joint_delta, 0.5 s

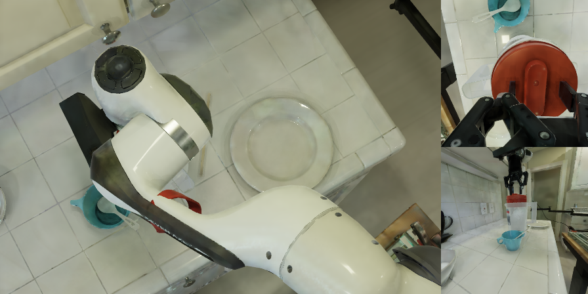R joints -23 -7 28 -116 3 111 110, 526 62 257, 1 0 -100, 96 -27 1, 59. Camera 193 181 1492, 18 -16 -97, -67 -74 0

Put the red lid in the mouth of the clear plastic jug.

R502418476515534406470529
